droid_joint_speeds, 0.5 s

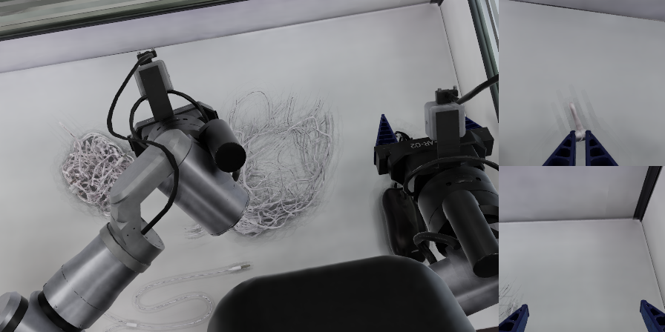R joints 22 -23 12 -143 2 57 -67, 339 -244 139, 81 0 -58, 0 -100 0, 83. L joints -32 18 -43 -100 -2 89 26, 420 87 47, 55 10 -83, 17 -98 -1, 9. Camera 141 18 1122, 17 -3 -99, -18 -98 0

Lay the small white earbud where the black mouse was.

[0.00, 0.00, 0.00, 0.00, 0.00, 0.00, 0.00, 0.19, 0.01, 0.20, -0.01, -0.11, 0.25, -0.23, 0.32, 1.00]
